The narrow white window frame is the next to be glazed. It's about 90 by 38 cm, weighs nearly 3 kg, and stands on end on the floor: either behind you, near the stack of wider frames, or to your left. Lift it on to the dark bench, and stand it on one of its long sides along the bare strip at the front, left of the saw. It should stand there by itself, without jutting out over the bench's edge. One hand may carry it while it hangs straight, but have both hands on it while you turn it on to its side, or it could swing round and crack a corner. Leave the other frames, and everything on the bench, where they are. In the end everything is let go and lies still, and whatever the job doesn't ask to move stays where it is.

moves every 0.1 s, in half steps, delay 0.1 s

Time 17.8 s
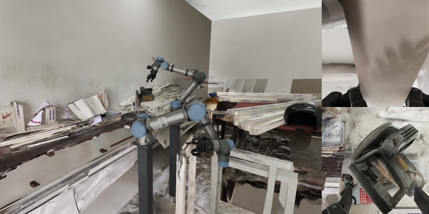C512 R462544796456587523547501588088 L538628533401501486500600500051

L460444437
L462442436
L462442436500498500490
L460442437
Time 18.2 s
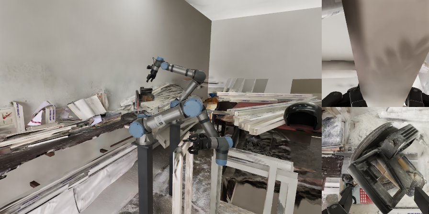C512 R462544796456587523547501588088 L531619521401500485500600500051

L460442440
L460442440
L460442440501498502490
L457442440
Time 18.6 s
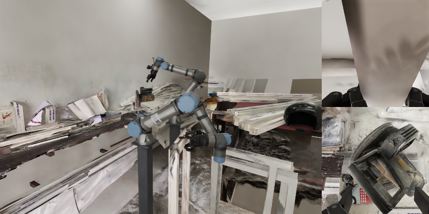C512 R462544796456587523547501588088 L523610510401501484501600500051

L456442441
L454444442
L452444443500498500490
L452442446
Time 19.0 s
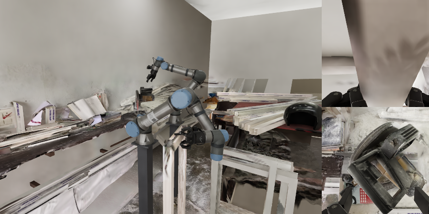C512 R462544796456587523547501588088 L515600500402500483500600500051

L450442447
L449442448500498503490
L446442448
L446442451
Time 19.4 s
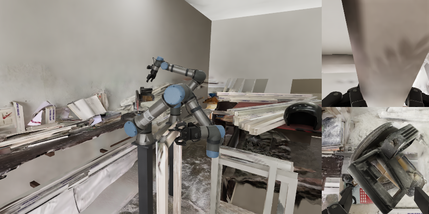C512 R462544796456587523547501588088 L506590490402500481500600500051

L442444453500498500490
L442444456
L440442457
L438442461501498502490
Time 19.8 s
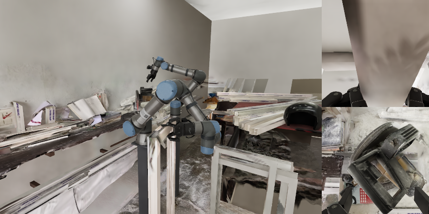C512 R462544796456587523547501588088 L495580482402500480500600499051

L436442465
L436442468501496502490
L434442469
L432442473500496500490
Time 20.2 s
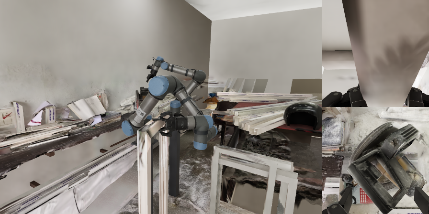C512 R462544796456587523547501588088 L484570476403499477499600500051

L432442476
L436446481500496500490
L438448484
L446456491
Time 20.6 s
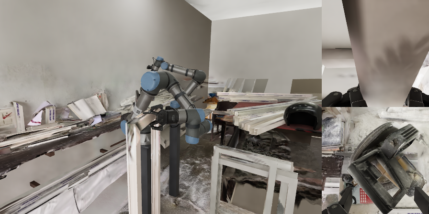C512 R462544796456587523547501588088 L472561472403500475500600500051

L450458493500498500490
L459466496
L465470496
L476480498
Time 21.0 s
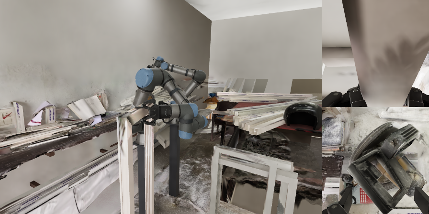C512 R462544796456587523547501588088 L464555471403500474500600500051

L482484499
L490490500
L494494499
hold
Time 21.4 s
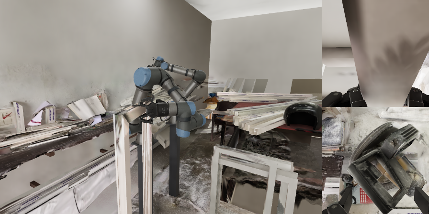C512 R462544796456587523547501588088 L462553471403500474500600500051

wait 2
R498500497 L497496500500498500490
R495500494500498503500 L494494499
R492500489500498507500 L487488500
R489500486500496510500 L483486500
R488500481498496511500 L476480501
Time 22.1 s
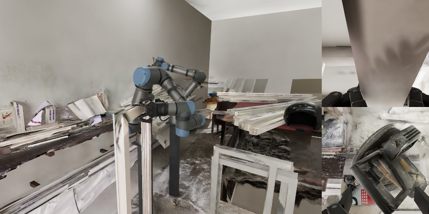C512 R461544794453586522546502589088 L461552471404500473500600500051

R487500480498496511500 L474478499
R488500481500496510500 L477480500
R489500486500496510500 L476480501500498500490
R492498489499498508500 L474480502
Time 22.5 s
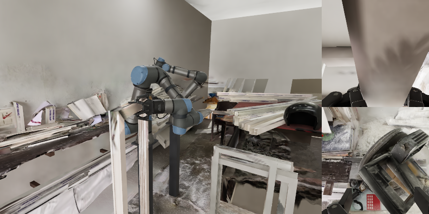C512 R458544791447582521543505590088 L456549471404500473500600500051

R490500487499498508500 L471476502
R490500487500498507500 L476480501
R492500489500496507500 L475480504500498500490
R493500490500498507500 L475480504
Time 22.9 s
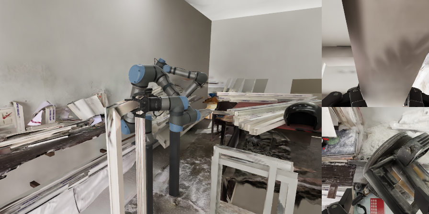C512 R456544788442579520541508591088 L452545471404500472500600500051

R493500488499498506500 L474476505
R493500488499498506500 L472476503
R493500490499498506500 L475480504
R494500492499498506500 L475480504500498500490
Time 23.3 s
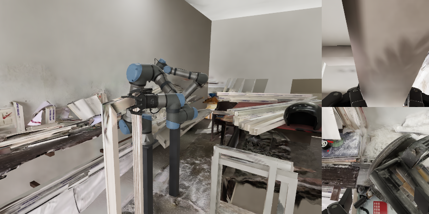C512 R455544786439577518540510591088 L447542472404500471500600500051

R494500492499498506500 L475480506
R493500490499498506500 L472476506
R493500490500498507500 L472478506
R493500490502498506500 L474478505
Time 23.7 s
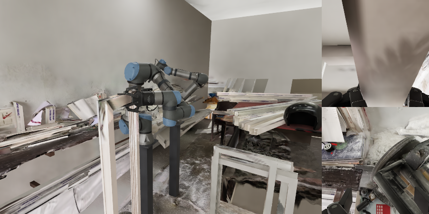C512 R454544785436575517538511592088 L443538473405500470500600500051

R497500492 L475482506500498500490
R496500491500498503500 L478480507
R494500492499498506500 L476480508
R493500490499498506500 L473478508
